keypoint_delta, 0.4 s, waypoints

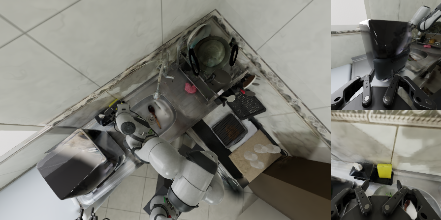R -322 976 162, -42 82 40, 70 1 72, 90. L -466 936 -454, -12 40 91, 99 2 12, 59. Camera 1315, 0 99 16, 100 0 0

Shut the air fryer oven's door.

R500500500503500503497500497 L497502483506516493497519491
